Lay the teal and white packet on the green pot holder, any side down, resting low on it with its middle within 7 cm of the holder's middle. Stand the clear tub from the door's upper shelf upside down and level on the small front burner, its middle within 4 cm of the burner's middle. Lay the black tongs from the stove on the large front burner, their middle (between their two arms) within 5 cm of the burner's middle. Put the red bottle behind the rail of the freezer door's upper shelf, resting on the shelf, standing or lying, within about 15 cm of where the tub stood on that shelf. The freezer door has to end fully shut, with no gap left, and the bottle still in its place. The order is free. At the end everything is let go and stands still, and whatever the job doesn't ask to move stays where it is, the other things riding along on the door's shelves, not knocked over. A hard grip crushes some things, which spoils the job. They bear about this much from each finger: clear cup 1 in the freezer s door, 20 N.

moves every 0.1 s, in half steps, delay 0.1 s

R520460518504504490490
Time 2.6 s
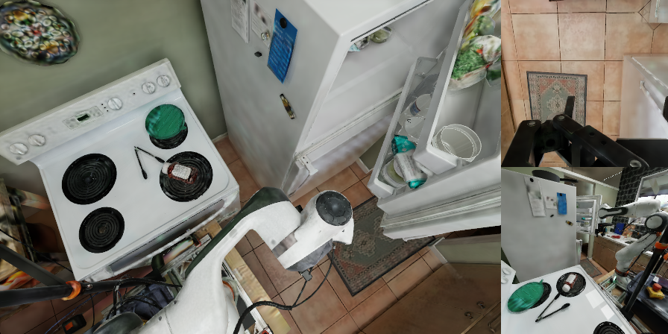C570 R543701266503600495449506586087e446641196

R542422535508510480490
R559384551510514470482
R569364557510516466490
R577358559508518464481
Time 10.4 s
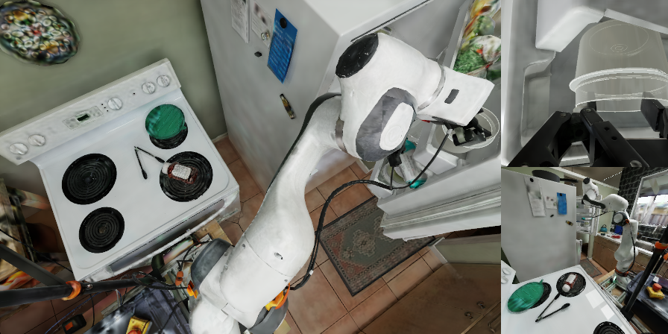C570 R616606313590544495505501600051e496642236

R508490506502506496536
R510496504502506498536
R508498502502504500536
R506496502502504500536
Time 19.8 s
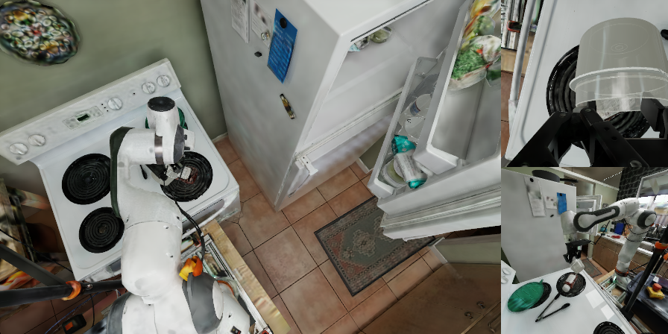C570 R421723329478596482428497569051e462637226

R418528519490512512536
R418530521490512512536
R412534523490514510536
R426530521492512508536
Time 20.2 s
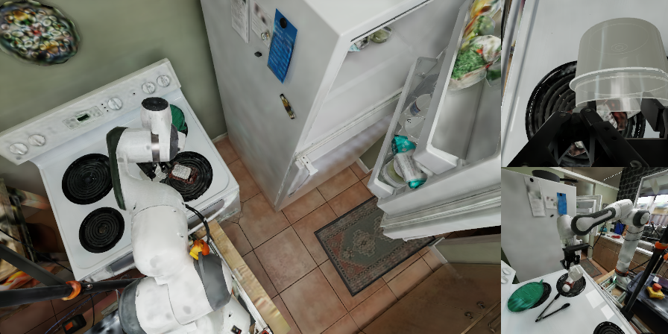C570 R409727330472594478431496572051e466638233

R422530521490510508536
R420530521490510510536
R410534523490512510536
R424528519490510508536
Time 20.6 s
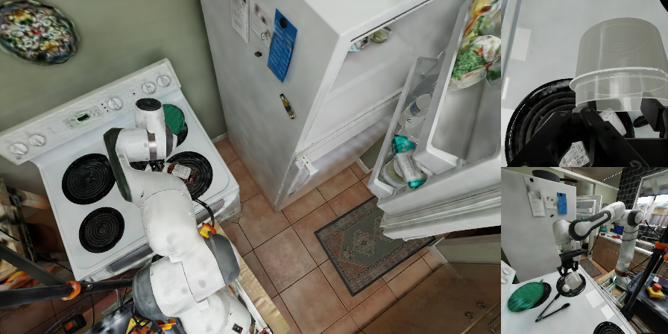C570 R397731331468591476434497575051e470641242

R420530519490510508536
R416528521490512510536
R408532523490512510536
R424526521490512508536
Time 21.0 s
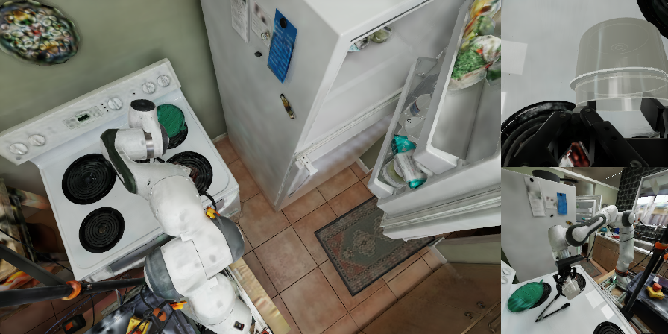C570 R386736332463589473437498577051e472645252

R424532521490510508536
R424536523490512508536
R416542525490512508536
R430534521492510506536
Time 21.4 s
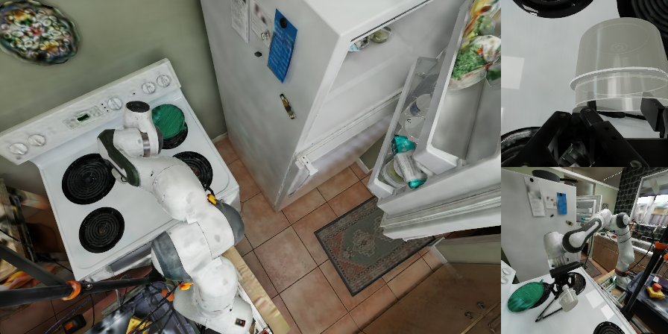C570 R375741334459586470439499579051e471651261

R440542521494510506536
R450548521494510506536
R466558520496508504536
R478562516498506502536
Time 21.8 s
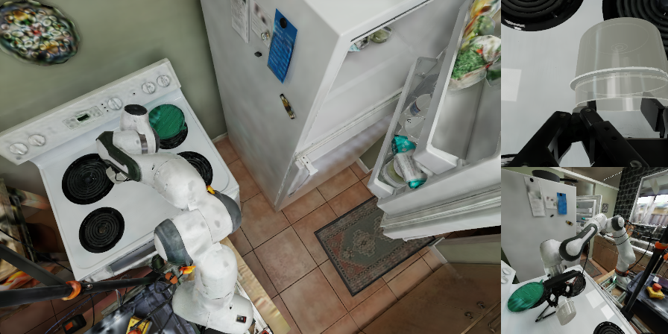C570 R367747334456584468441500581051e470656267

R486558516500506500536
R492548514500506500536
R494538512500506498536
R496530510502504498536
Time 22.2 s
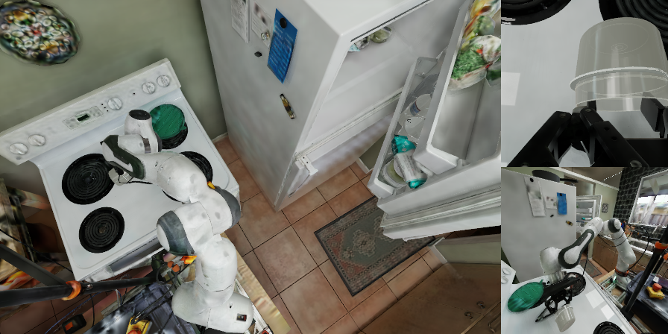C570 R365757335455583467442501581051e469660271

R496524510502504498536
R496520510502504498536
R498518510502504500536
R498518510502504500536
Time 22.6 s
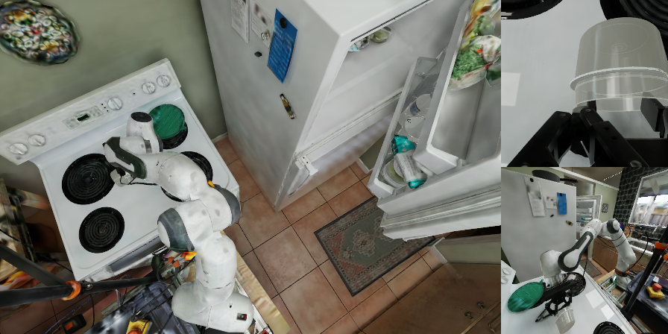C570 R365760335455583467442501581051e469662273

R500518510502504500536
R500516508504504498536
R500510508504502498536
R500506506504502498536
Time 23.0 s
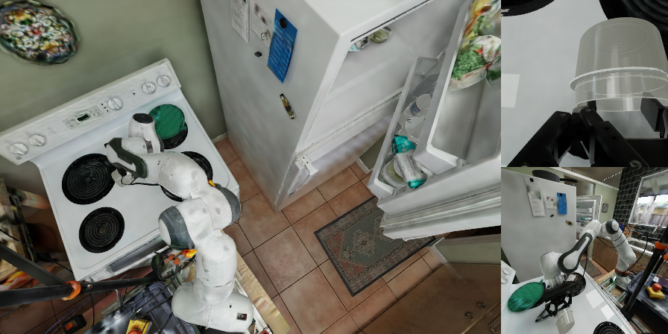C570 R365762336455583467442501582051e469663274

R500502506504502498476
R502500506504502498476
R502500506504502498476
R502500506
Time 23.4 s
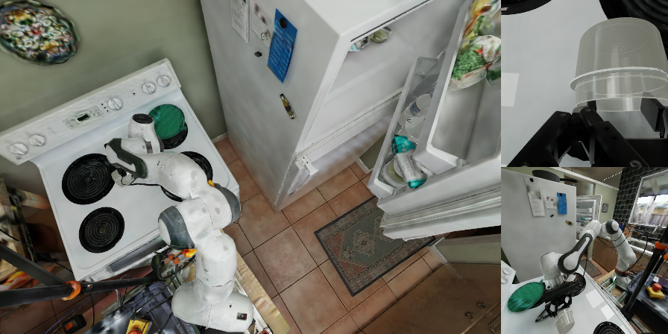C570 R365762336455583468442500582051e469663274

hold
hold
R502498500500502498479
R504498498500502498488
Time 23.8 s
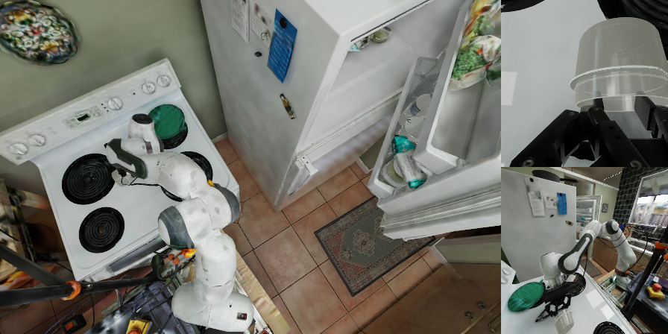C570 R364763337455583468443500582030e469663274

R504498498
R500500500
hold
hold
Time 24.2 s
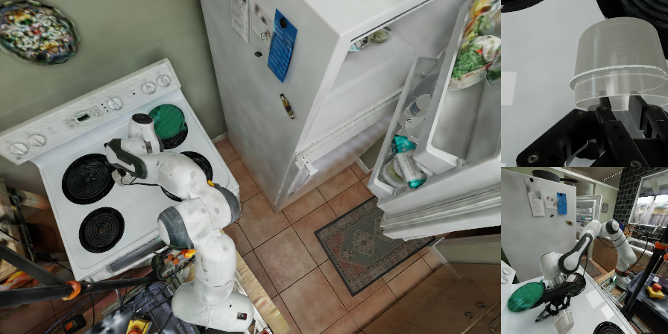C570 R365762337455584469443500582027e468663274

hold
hold
hold
R520488512
R538474524
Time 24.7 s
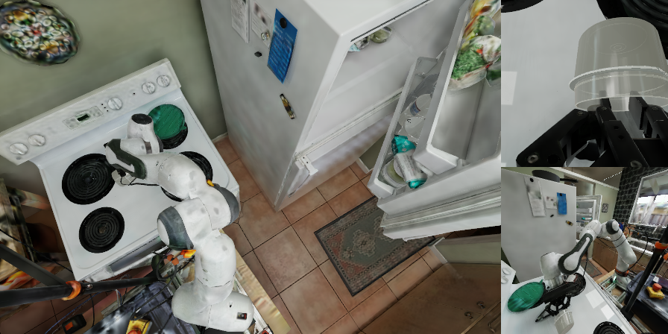C570 R365763337455584469443500582027e468663273

R546448529506500492500
R548426525510498484500
R532410512518496470509
R518402498523496460509
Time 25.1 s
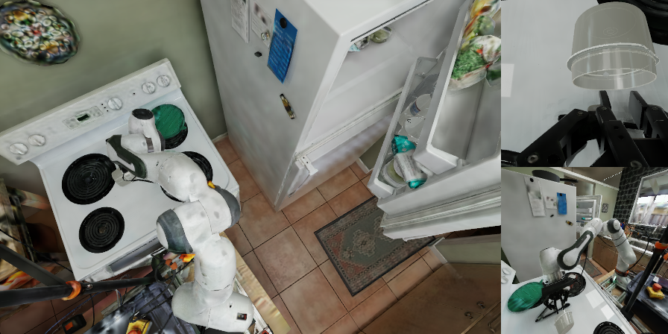C570 R370757342458587473444499583028e468660271

R498416486527498454516
R484432478527498454509
R474458470527500454527
R468480468527500454519
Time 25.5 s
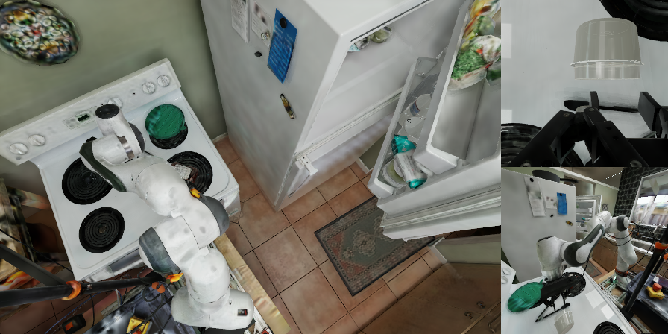C570 R368744340482598490443498582047e460653261

R462500466527500454536
R456512465525500454528
R456518467523500456524
R458518473518502462515
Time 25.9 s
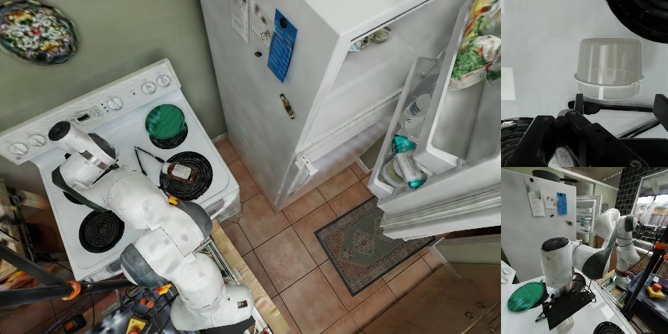C570 R362743334505600507443497582081e451652257

R462522482514502468506
R474522492506502478500
R478524498502500482500
R482524500500500484500
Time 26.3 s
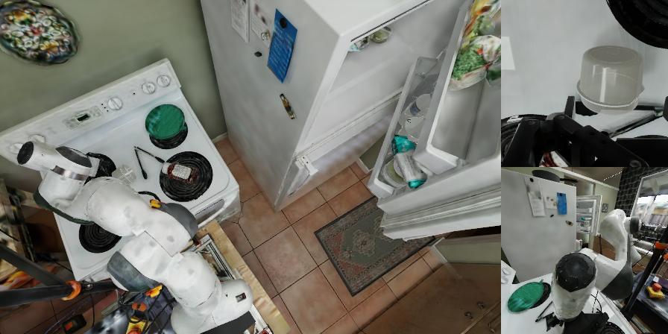C570 R357743330518597516443497582087e445653256

R482524498500500484500
R478524492500500486500
R478524490500500486500
R478522490500500486500
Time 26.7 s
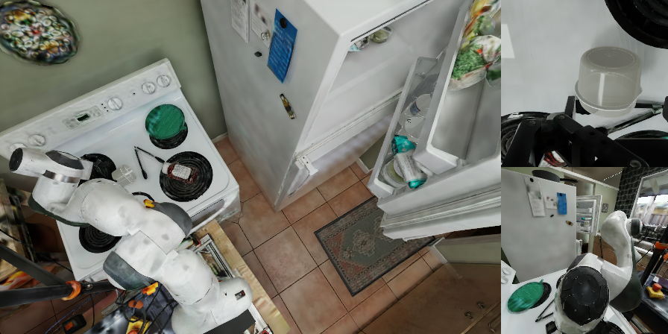C570 R355744329524595521444497583087e440656256

R480522492500500486500
R486522494498500488500
R490522498494500492500
R494522500492500494500
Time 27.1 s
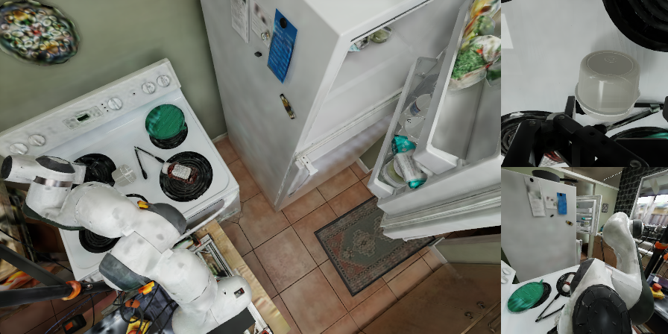C570 R353744328529593524444496583087e438657256

R498520502492500496500
R498520502492498496500
R498520500492498496500
R496518498492498498500
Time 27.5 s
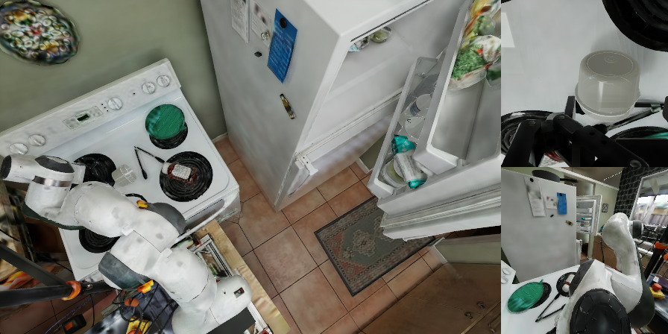C570 R353745328530593523444498583087e436658257

R494514498494496498500
R494506498
R496498498
R498494498
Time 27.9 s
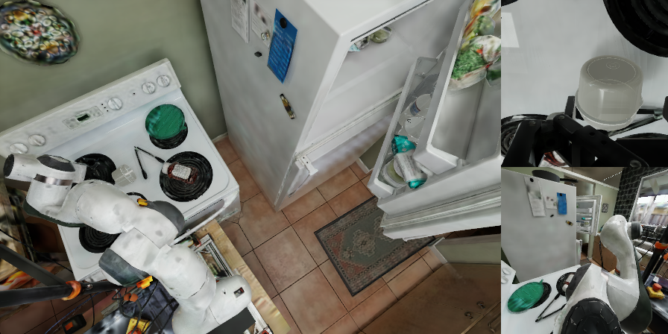C570 R353747328531593520444501583087e435660258

R500494498
R502496498
R504500500
R506500500
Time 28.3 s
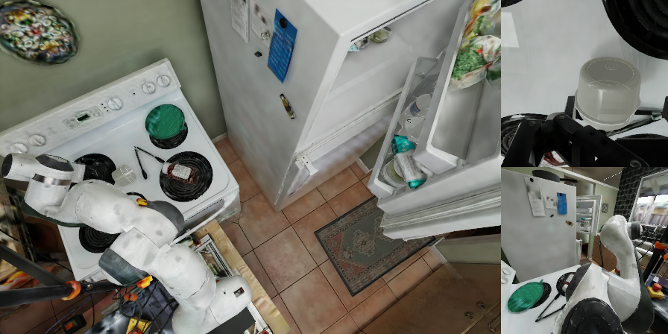C570 R352747328531593520443501582087e435660258

R506500500
R506500500
R504500500
R504500500
R504500498
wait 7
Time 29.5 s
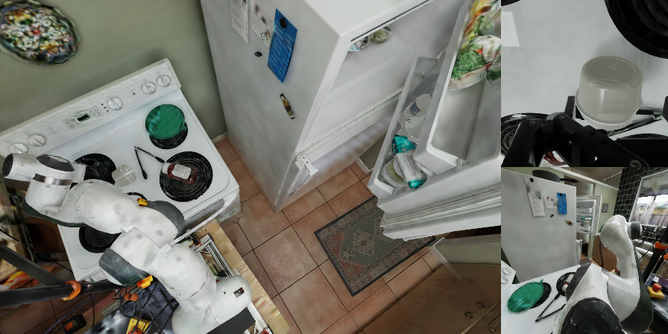C570 R353747328531593520443501582087e435660258

hold
hold
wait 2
R502526504
R506548506500498502500
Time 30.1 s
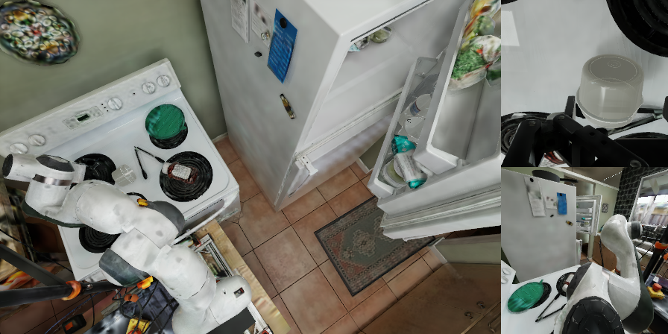C570 R353747328531593521443501582087e436660258

R512564510
R516566512
R514558514
R510550514
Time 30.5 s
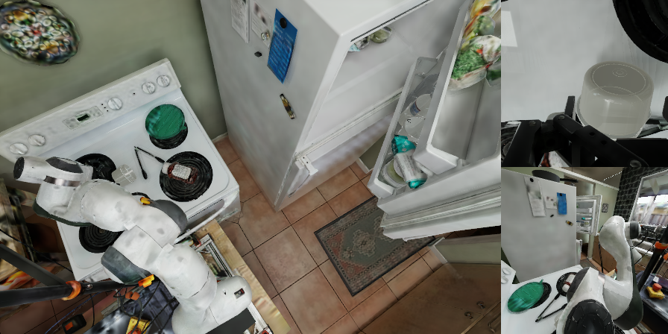C570 R356755329530593521441501581087e437660259

R506540512
R502534512
R500530510
R500530510
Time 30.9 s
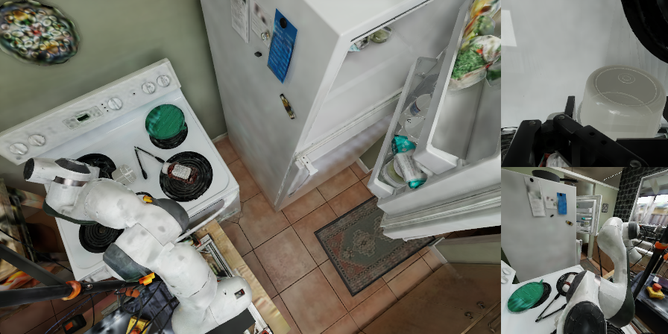C570 R357759330530593521441501581087e438661260

R498526510
R498526510
R498526512
R498522510
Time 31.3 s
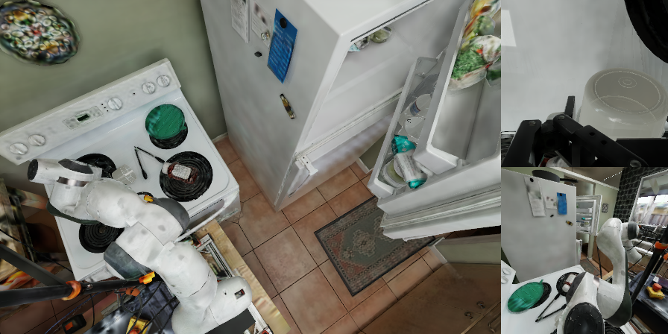C570 R358761330530593521441501580087e438661261

R496518510
R494514508
R494512508
R494512506504504500460
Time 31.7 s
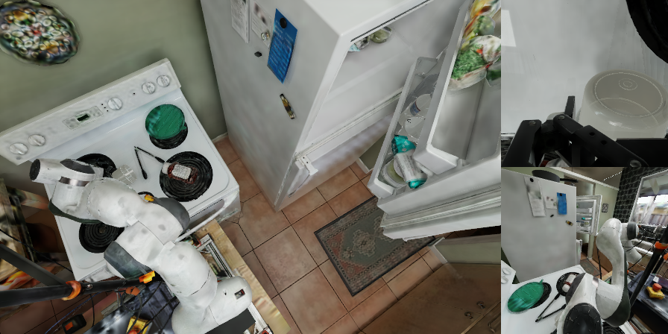C570 R358762330530593521441501581087e438661261

R494512506504504500460
R494510506502502500460
R494510504500502500460
R494510504500502500460
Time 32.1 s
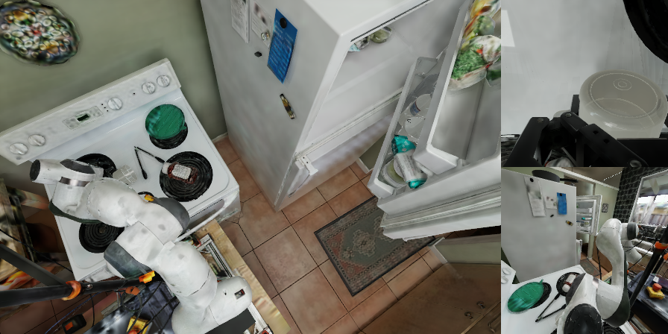C570 R358762331530593521441500581078e438661261

R494510504500502500460
R494510502
R494510502
R496510502
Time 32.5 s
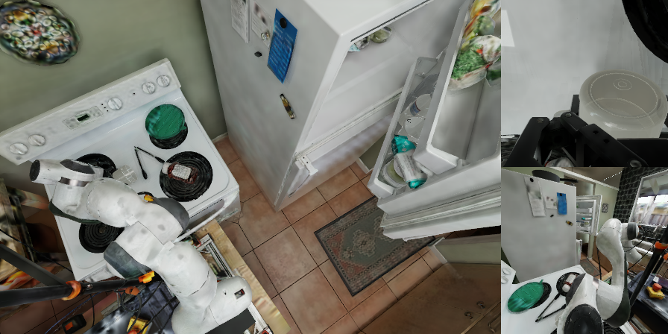C570 R358762331530593522442500581078e438661261

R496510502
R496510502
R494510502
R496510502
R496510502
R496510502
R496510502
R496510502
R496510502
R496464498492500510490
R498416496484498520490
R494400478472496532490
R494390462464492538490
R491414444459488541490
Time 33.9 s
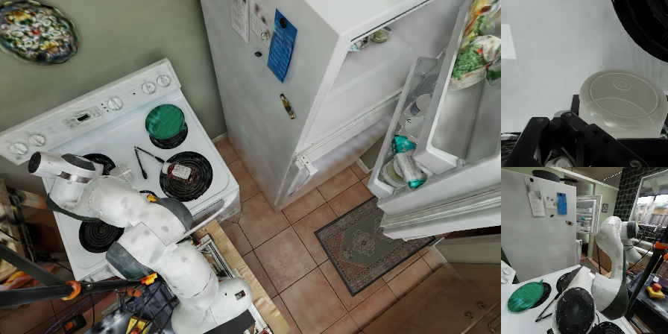C570 R357756331522596515442500582078e441659260

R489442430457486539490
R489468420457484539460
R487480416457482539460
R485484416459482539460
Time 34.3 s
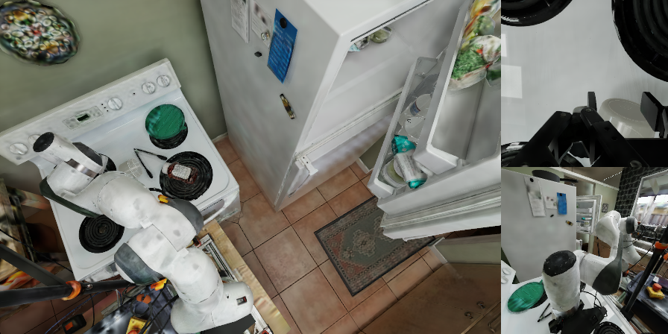C570 R354747324501600496438504579047e448654259

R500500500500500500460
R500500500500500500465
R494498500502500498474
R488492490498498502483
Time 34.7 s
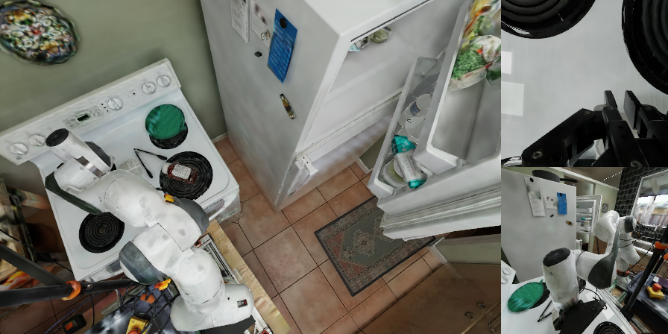C570 R354749321495599489436505577008e451653259

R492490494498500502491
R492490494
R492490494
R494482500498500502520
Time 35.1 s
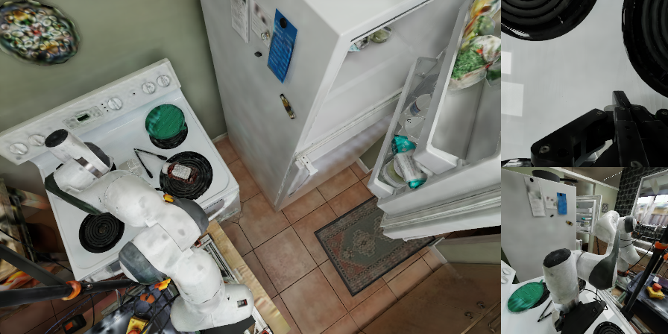C570 R354749321495599489436505577000e451653259

R496476506498500502520
R498470514498500500539
R500470516498502498530
R506476522504506488540
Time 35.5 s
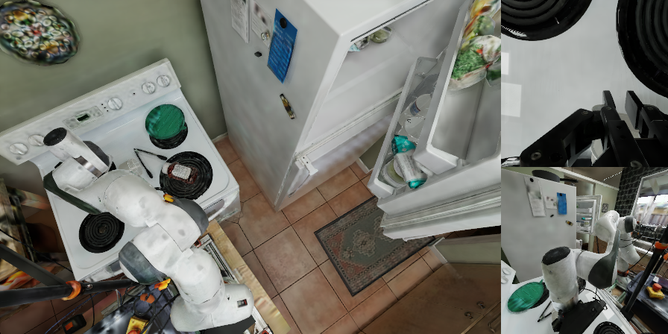C570 R353747323494599490437504577024e451653259

R508484528510512478533
R508492532518516468540
R506500536524520464534
R502500526518516472526
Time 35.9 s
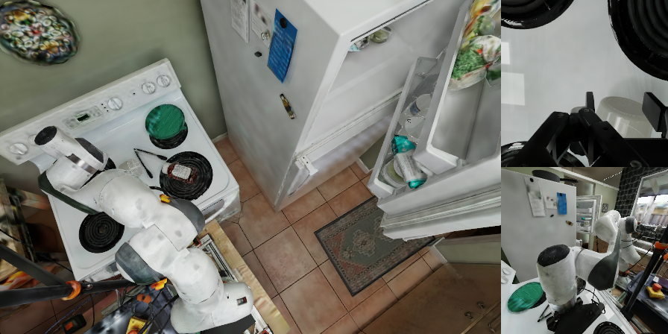C570 R354745327505600499443504582062e447655259

R504502526516516474526
R508500530514516474517
R510498532516516474508
R506498524510512480500
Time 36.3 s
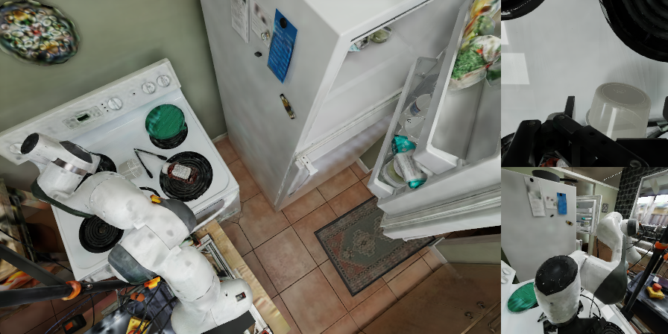C570 R355746330516599506449503586087e442657259

R504498522510510480500
R506498524512512480500
R506498526514512478500
R504498524512512478500
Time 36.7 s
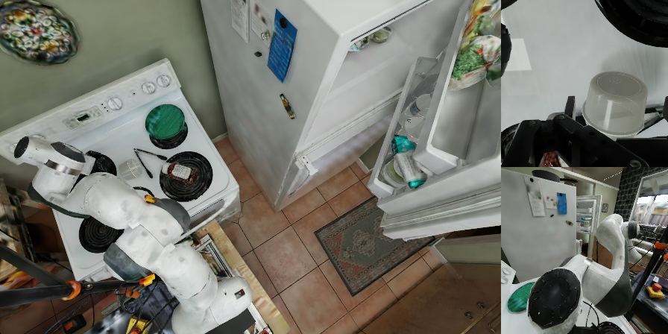C570 R356746333526596512454501589087e437660260

R502496518508510484500
R502496514504506490500
R502494510502504494500
R506492510
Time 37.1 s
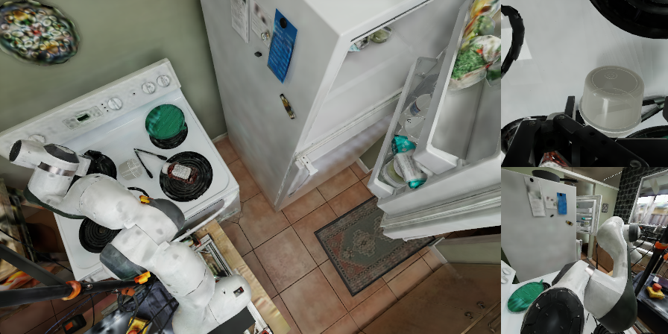C570 R355747334531594514457500590087e434663260

R506492506
R506492506
R502494504
hold
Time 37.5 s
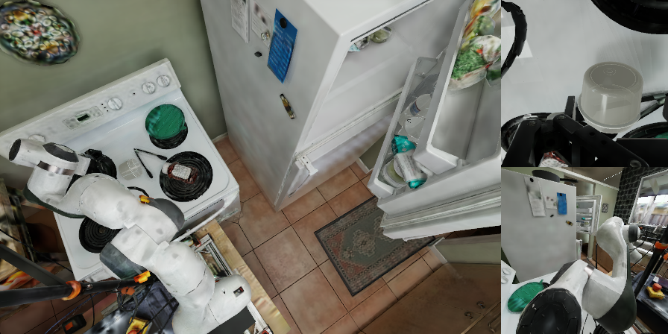C570 R356746335533593514458501591087e434664261

hold
hold
hold
hold
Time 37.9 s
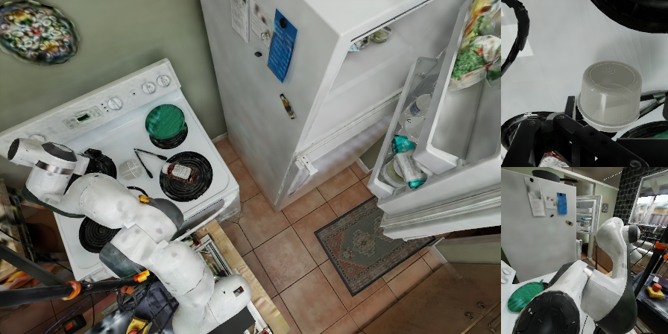C570 R356746335533593514458501591087e433664261

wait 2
R512522506500496500500
R522544514502494498500
R528562516502494498500
R528570516500492500500
R524564510500494502500
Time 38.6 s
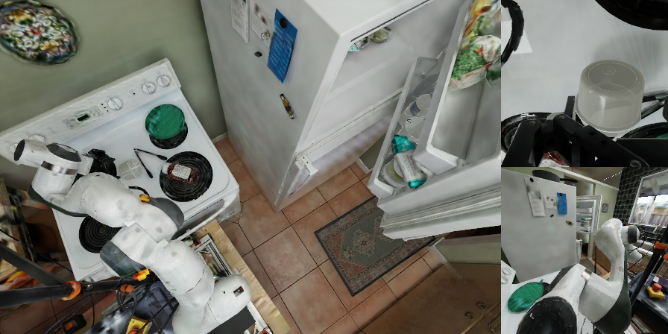C570 R358752337535592515457501590087e433665262

R520552508500494504500
R518540504
R514532502
R514528500
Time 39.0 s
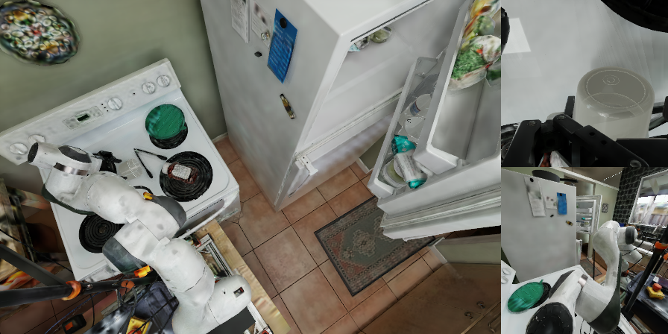C570 R361758339535592515457502590087e434666264

R512526500
R512522500
R510522500
R510524500
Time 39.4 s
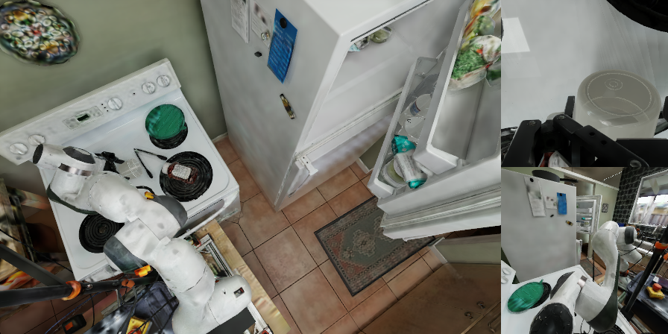C570 R362761339535592515456502590087e434666264

R508520500
R508516500
R506512498
R504510498
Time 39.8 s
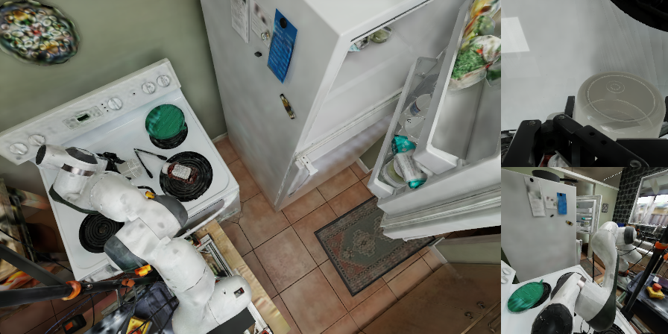C570 R362763339535592515456502590087e434666264

R504508498
R504508498502500504460
R506506498500500502460
R506500496500500502460
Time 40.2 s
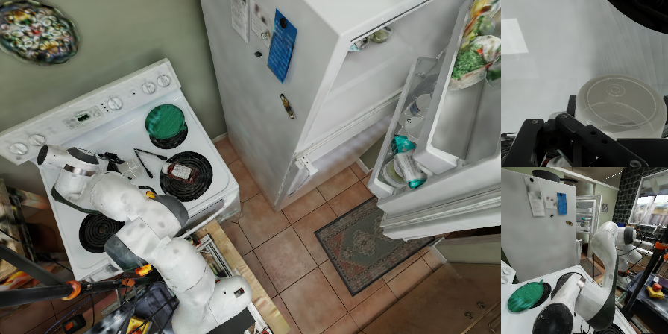C570 R362764340534593516455501589081e435666264

R504498494500500500460
R504498494500500500460
R502498494500500500460
R500498496
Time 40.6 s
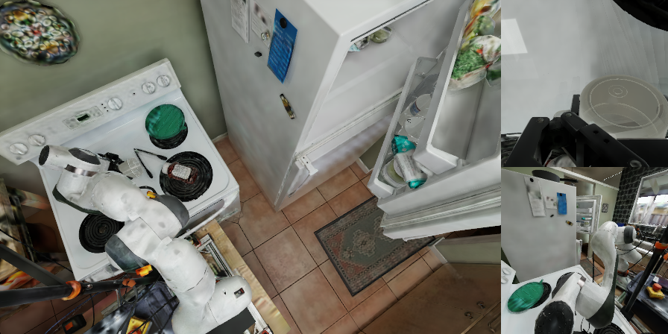C570 R363764339534593516455501589078e435666264

hold
hold
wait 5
R498456498494500512490
R496412494488500524490
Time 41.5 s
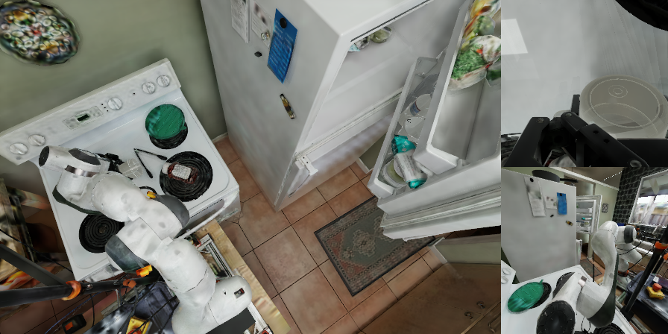C570 R363764339533593516455501589078e436665264

R492402476478496534490
R491408458469490540490
R487440440465486542490
R483468428463482542490
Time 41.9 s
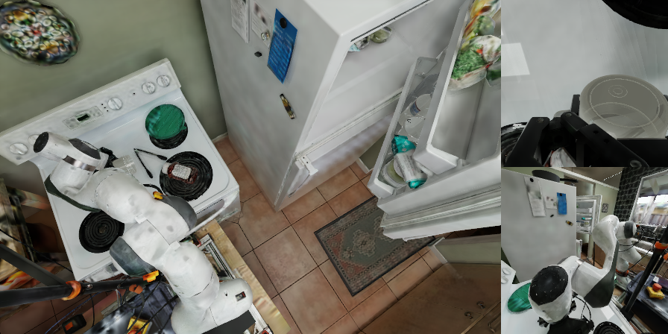C570 R361749336516599506454502589078e444658262

R481488422463482540490
R479496420463480540490
R477494422463482542490
R475492424465482542490
